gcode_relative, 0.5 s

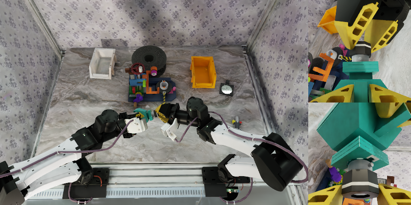R 231 -19 167, 34 89 -29, 16 25 96, 30. L 192 53 190, 52 -74 -43, -80 -26 -53, 10. Camera -161 -6 947, 49 1 -87, -1 -100 -1

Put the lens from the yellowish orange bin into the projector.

T1 G91 G1 X-1.3 Y3.0 Z-0.5 A0.0 B0.0 C0.0 S16.7
T2 G91 G1 X-0.1 Y0.1 Z-0.3 A0.0 B0.0 C0.0 S0.0
